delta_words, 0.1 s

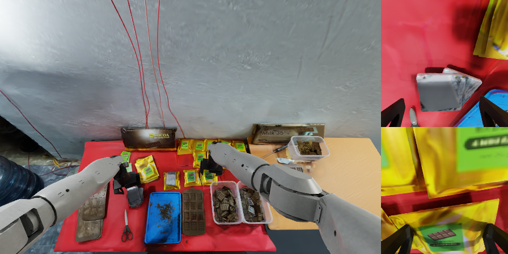R 128 1000 368, -8 98 -18, 99 6 -11, 72. L -275 966 272, 15 97 -20, 94 -7 34, 81. Base. Camera 1018, 2 83 56, 100 -2 0

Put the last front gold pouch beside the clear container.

R right 3 down 1 away 1 tipaway 0 open 2 L left 3 up 2 away 5 tipaway 0 open 1 B500500500
